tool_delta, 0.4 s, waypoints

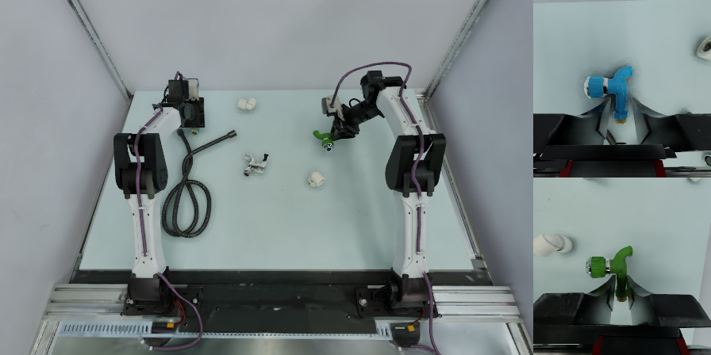R 201 775 626, -70 71 7, -4 -14 99, 21. L -275 829 733, 2 73 68, 100 0 -3, 42. Camera 853, -2 86 51, 100 2 0

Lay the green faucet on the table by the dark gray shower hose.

R587455550505500499479 L500500500500500500501
